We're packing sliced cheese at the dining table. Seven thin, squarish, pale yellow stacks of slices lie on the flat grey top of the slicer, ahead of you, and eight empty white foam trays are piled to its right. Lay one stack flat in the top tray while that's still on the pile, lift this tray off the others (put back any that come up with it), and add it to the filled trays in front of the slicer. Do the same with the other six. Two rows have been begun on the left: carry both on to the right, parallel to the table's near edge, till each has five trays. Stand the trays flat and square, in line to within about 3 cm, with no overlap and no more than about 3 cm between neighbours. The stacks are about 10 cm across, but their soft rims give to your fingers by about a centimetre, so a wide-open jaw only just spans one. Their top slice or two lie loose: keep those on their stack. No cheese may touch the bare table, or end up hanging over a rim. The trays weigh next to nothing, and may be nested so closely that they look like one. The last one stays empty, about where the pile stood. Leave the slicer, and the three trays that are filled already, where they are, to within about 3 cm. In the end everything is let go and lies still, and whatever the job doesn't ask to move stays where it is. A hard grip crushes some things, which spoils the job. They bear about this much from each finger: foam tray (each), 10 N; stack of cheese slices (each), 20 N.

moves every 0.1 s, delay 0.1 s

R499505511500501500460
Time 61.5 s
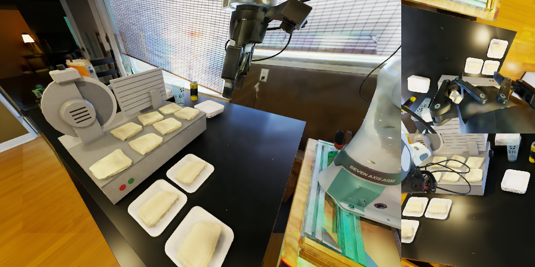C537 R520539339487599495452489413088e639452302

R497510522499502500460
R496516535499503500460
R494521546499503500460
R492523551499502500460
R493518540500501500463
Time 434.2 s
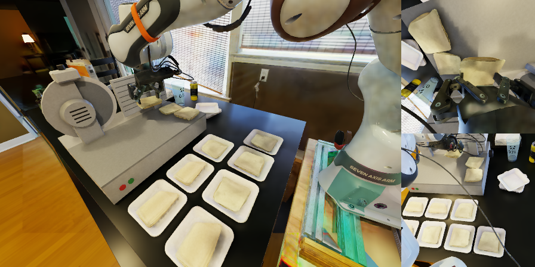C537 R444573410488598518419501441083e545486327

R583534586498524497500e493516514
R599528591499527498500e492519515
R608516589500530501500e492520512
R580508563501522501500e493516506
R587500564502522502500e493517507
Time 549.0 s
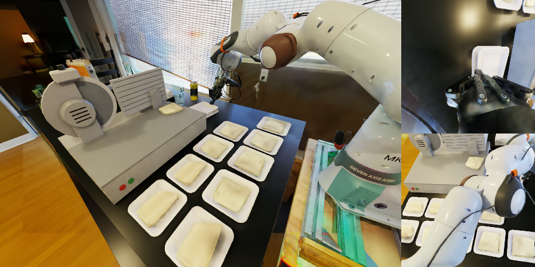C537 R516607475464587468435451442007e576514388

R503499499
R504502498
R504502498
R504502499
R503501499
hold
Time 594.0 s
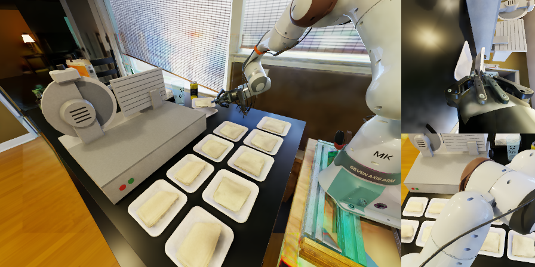C537 R516600464405531497469405501009e596491387

R543500493501481499500
R537501497500484499500
R538503498500482499500
R538507496500480499500
R530511496500482498500
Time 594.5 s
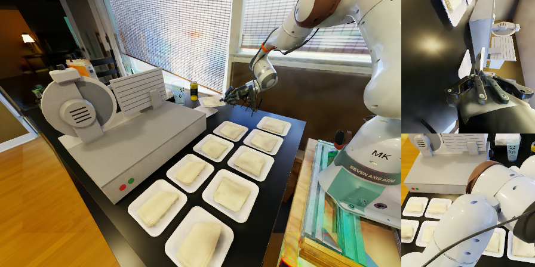C537 R531596459407530479470405494009e601492389

R535513498500481498500
R539514497500479498500
R534513498500481498500
R538513499500480498500
R541513497500478498500
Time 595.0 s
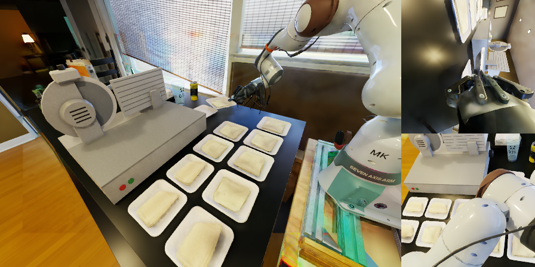C537 R544595456413530460473405488009e606498393

R535514498501480498500
R539515498501479498500
R541515497501478498500
R537515497502480498500
R535516499502481498500
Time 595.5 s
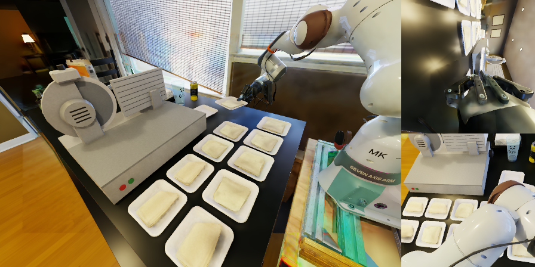C537 R556594453423529444475404484009e610506396

R532516498503483499500
R530516498503484499500
R527516498503485499500
R522516499503487499500
R519516499503488499500
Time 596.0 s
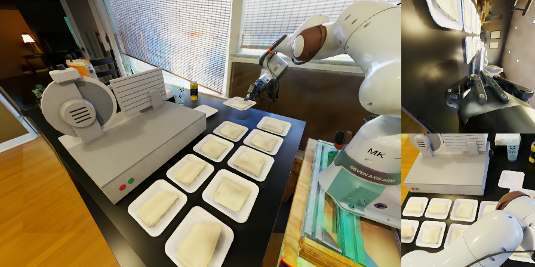C537 R567594452433529432478404481009e613516398

R517516499503489499500
R516516499503490499500
R516515499503491499500
R516515498503491499500
R515514498503491499500
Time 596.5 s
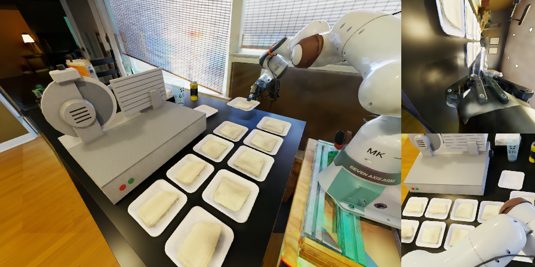C537 R571594451437529428480404479009e614522398

R512515499502493499500
R508515499502494499500
R507515499502495499500
R505515499502495498500
R505513499502496498500
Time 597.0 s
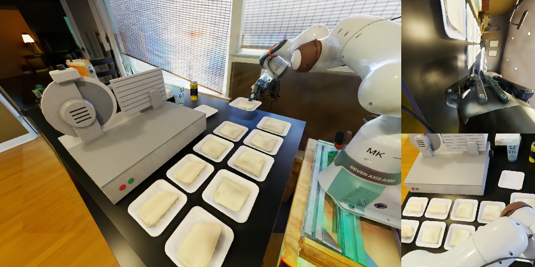C537 R572595451440529426481404478009e615526399

R504511500502497499500
R502507502503497499500
R501501503503498500500
R501497504503499500500
R501496503
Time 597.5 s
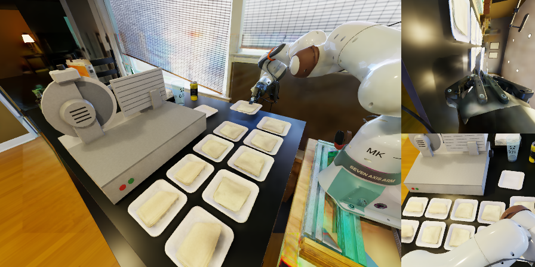C537 R573599450442530424480405477009e615530399

R500497501
hold
R499499499
R499499498
R499499499
R499499499
R499499499
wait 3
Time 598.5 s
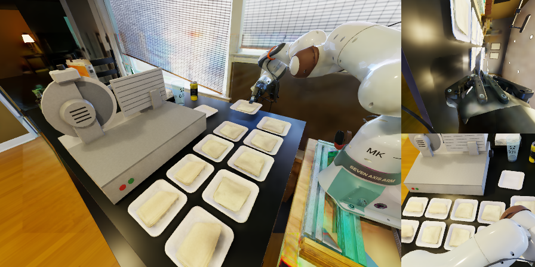C537 R574598451443531424480405476009e615530399

hold
hold
hold
hold
hold
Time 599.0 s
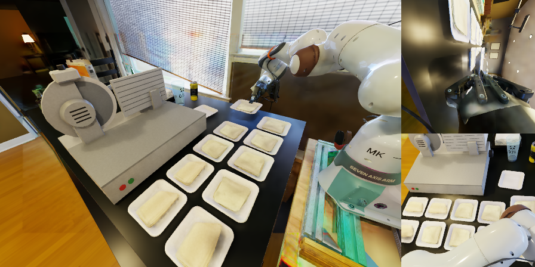C537 R574598451442531424480405476009e615529399

hold
hold
R499509500503500498500
R498516500506500496500
R497523498508500494500
R496525496509499493500
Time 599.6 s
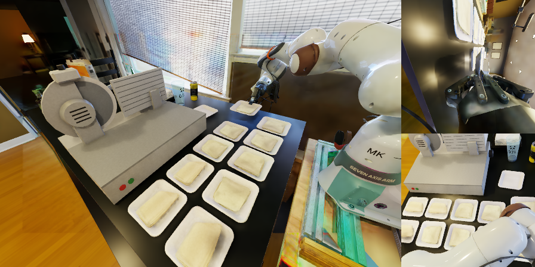C537 R573602452443536426478407472009e613526399

R496517495506499495500
R497515494506499495500
R498514496506500495500
R499514497506500495500
R499512497506500495500
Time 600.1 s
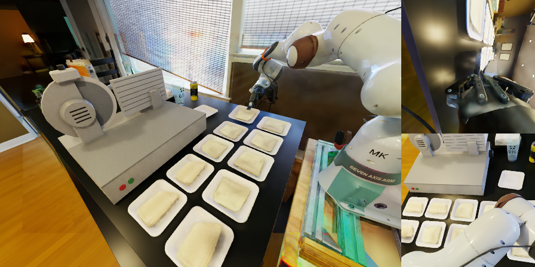C537 R572609451446545429472411464009e608520398

R499511497506500495500
R499510497506500495500
R499507498505500496500
R499507498505500496500
R499509499506500495500
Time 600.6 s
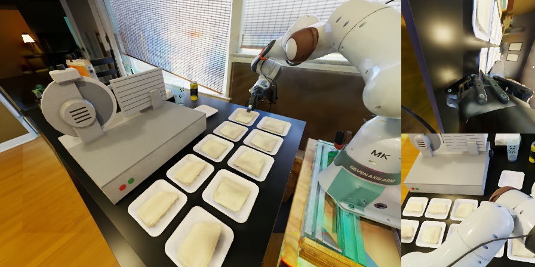C537 R572613450449553432467415458009e605513397

R499510499506500495500
R499507498504500496500
R498504498502500498500
R498502499
R499502501
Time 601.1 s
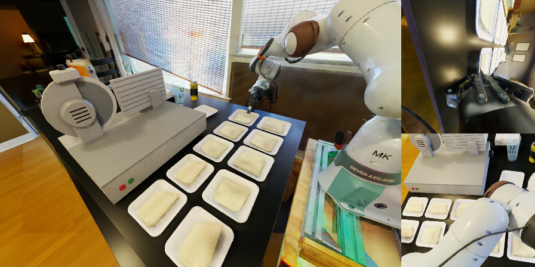C537 R572615450451558435464419454009e602509396

R499503502
R498503502
R498503502
R498502501
R498501501
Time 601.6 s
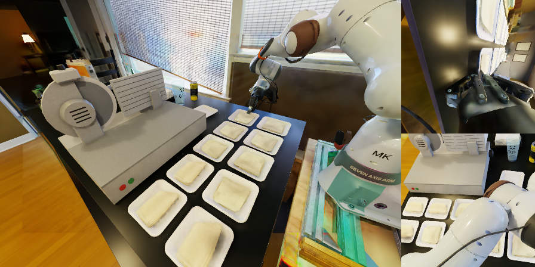C537 R573615450451559436464419454009e602508396

R498501501
hold
hold
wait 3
R500498501500500500508
R501496502500500500508
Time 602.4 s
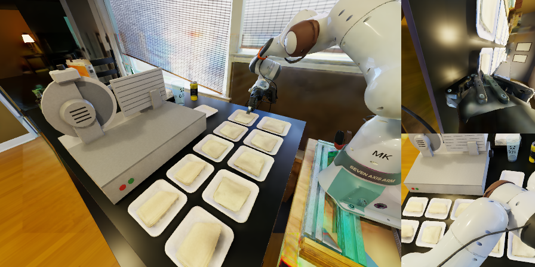C537 R572615450452559435464419453011e602508396

R505491507500500500506
R508486512
R512478518501501499500
R515471520
R504462520502503496500
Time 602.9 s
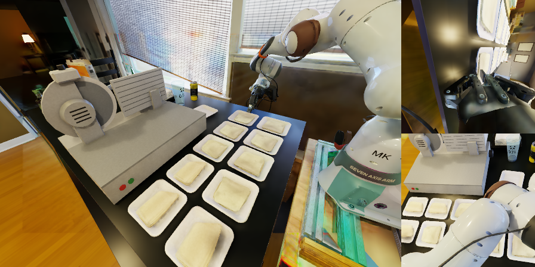C537 R574612454452561437463421451017e603507395

R492457519505504493500
R475465516506504492495
R462477514507503491495
R455491509506503491500
R453500507506504491500
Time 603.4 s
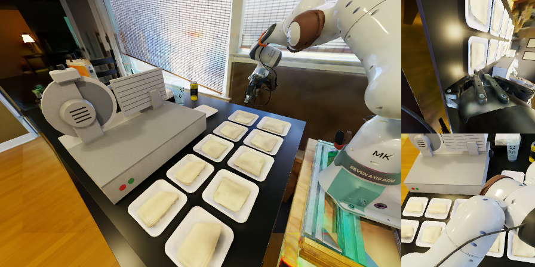C537 R566601462454569445456428446012e600502393

R455504507505505492500
R457503509506506492500
R457500511506506493500
R456498512506506494500
R455497512506506494500
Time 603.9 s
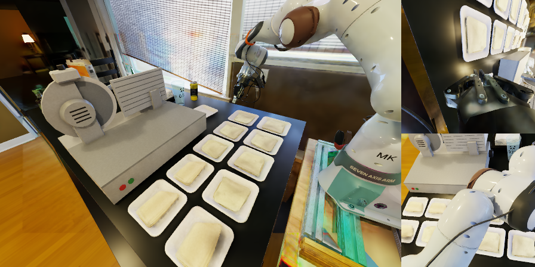C537 R549603466460578452448438442012e591500390

R454497514506506494500
R453497515506506494500
R453498517507506494500
R454503518506506494500
R457508518505505494500
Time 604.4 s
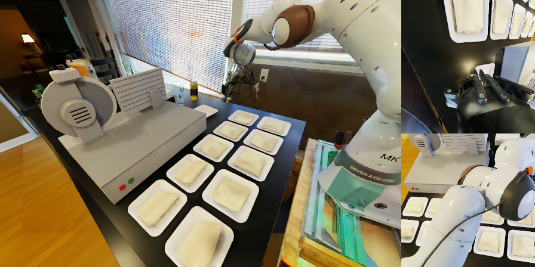C537 R533601470462584461441446440012e584501388

R466512517504504495500
R473518517503503496500
R480521516502502497500
R483521515502502497500
R487518513501501498500
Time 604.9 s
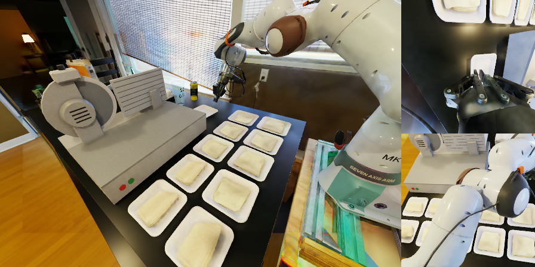C537 R521604474465587466437451440012e579507388

R488516511
R489513510
R490512508
R491512506
R492512504
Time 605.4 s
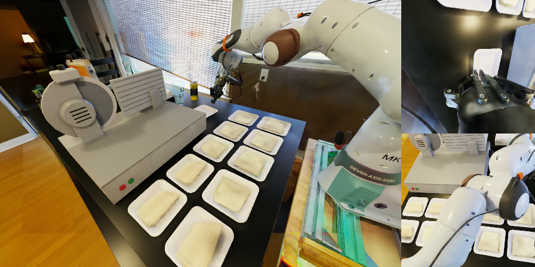C537 R518607477465588468436453439012e579515389

R492512503
R493509501
R495507500
R496505498
R497503497
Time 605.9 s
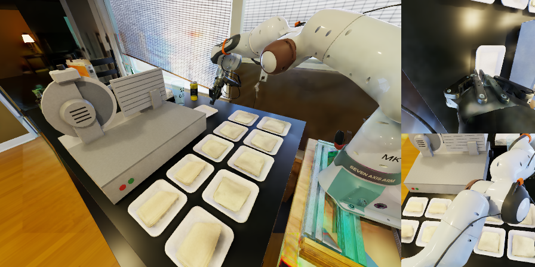C537 R516610479465588469436453439012e579520390

R497502496
R498502496
R498502498
R497501500
R497499501
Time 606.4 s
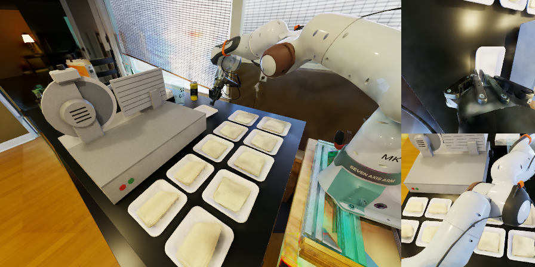C537 R516611477466588466436452440012e580523391

R497498501
R498497501
R499498500
hold
hold
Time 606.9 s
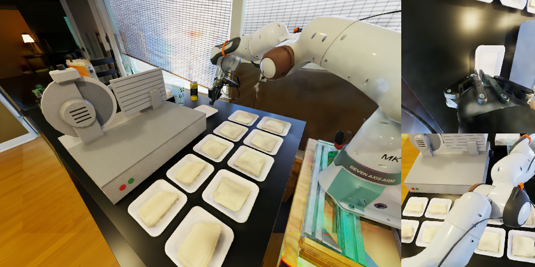C537 R515610478465588467436452440012e580524391

hold
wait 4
R501504498
R502507498
R502506499
R500507499
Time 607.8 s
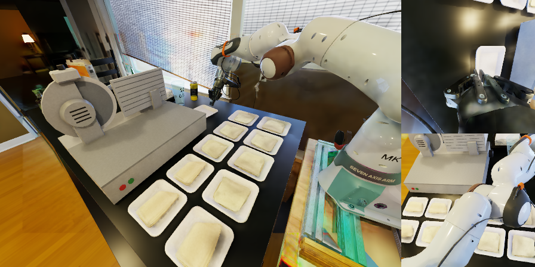C537 R516611478465587466436452441012e580524391

R497507498
R496507499
R495507499
R495507500
R496507501
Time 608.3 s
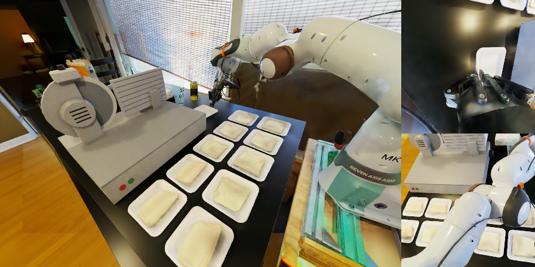C537 R516613476466587465436451441012e579525391

R496507502503499500500
R497506503503499500500
R497504504503499500500
R497504504503499500500
R498504504503499500500
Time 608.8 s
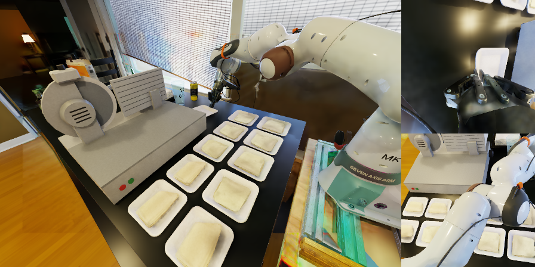C537 R515614475466587464435451442012e579525391

R498504505503499500500
R498504504503499500500
R499503503
R500502502
hold
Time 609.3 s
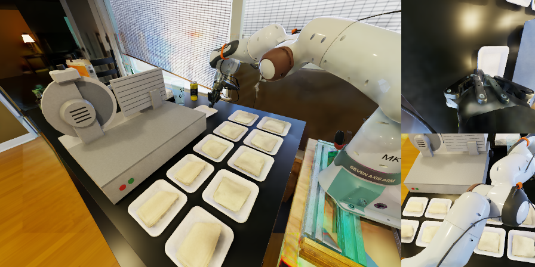C537 R514615476466588466436452440012e579525391

hold
hold
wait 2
R500499498
R499499497
R499499497
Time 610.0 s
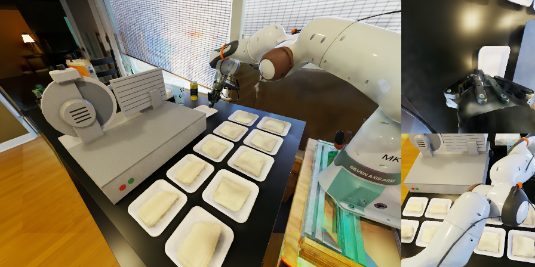C537 R515615476466588467436453440012e579525391

R499498497
R499497498
R500496498
R500496498
R500496498
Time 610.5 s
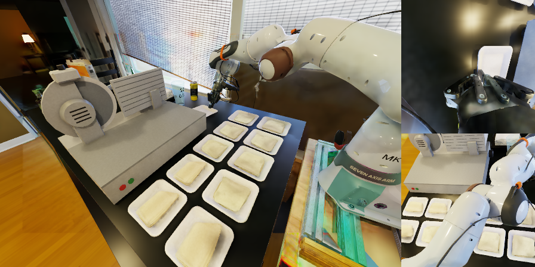C537 R514615476466588467436453439012e578525390

R500497499
R500498499
hold
hold
hold
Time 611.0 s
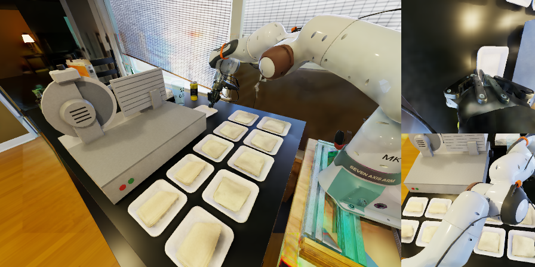C537 R514614476466588466436452440012e578523390

hold
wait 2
R500500501500500500495
R500500501500500500495
hold
hold
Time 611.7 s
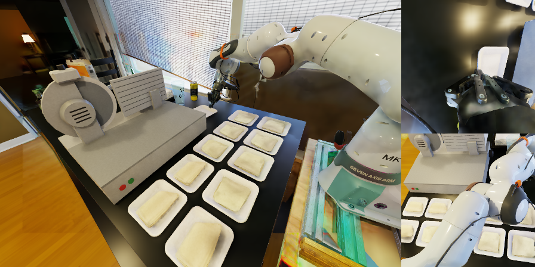C537 R515615476466588466436452440007e578523390

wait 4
R500498501
R501495501
R507494501
R512492502
R517493502
R520495500
R519497498
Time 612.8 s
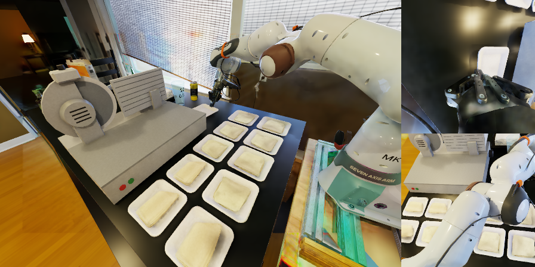C537 R517613477466588467436453439007e579522390

R517499497
R515500497
R513501497
R511501497
R509502498
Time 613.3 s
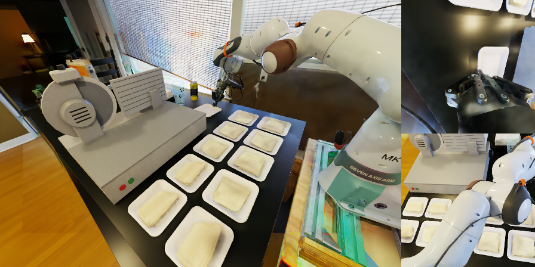C537 R522613477466588466436452440007e580520391

R508503498
R507502498
R505501498
R505500498
R504499498
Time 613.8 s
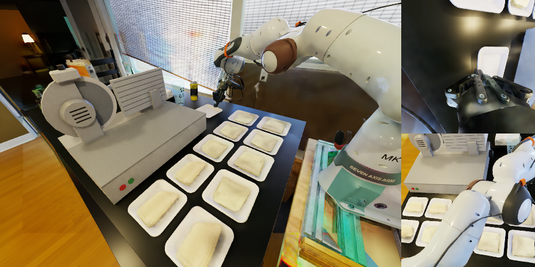C537 R523614477466588466436452440007e580519391

R504499498
R504499498
R503499498
R501499499
hold
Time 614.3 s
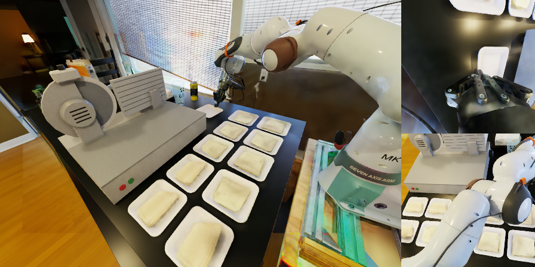C537 R524614477466588466436452440007e580518391

R498500499
R498500499
hold
hold
hold
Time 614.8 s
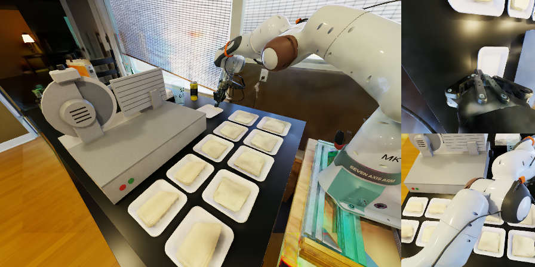C537 R524614477467588466436453439007e580517390

hold
hold
hold
hold
hold
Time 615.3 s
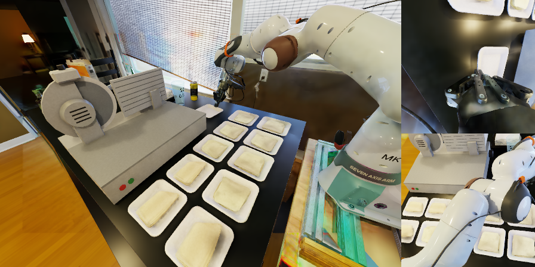C537 R524614477466588466436453440007e580517390

hold
R500501501500500501510
R500502501500500500510
R503495503500500500507
R506487506
R508476508
